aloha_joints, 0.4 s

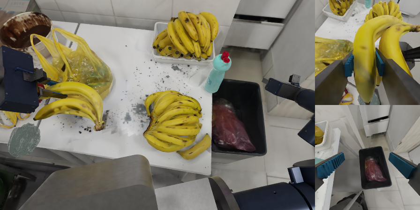R joints 104 -27 70 134 29 -84 -105, 379 -579 122, 68 -17 -71, -41 -89 -18, 92. L joints -155 -82 126 -107 -73 107 5, 418 165 266, 10 -57 -81, -99 -14 -3, 30. Camera 54 -53 818, 43 -9 -90, -20 -98 0
[-2.706, -1.426, 2.198, -1.870, -1.279, 1.865, 0.081, 0.33, 1.817, -0.471, 1.225, 2.344, 0.507, -1.458, -1.830, 1.00]

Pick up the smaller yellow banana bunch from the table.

[-2.706, -1.427, 2.198, -1.870, -1.279, 1.865, 0.081, 0.26, 1.786, -0.077, 1.221, 2.362, 0.487, -1.068, -1.592, 0.99]
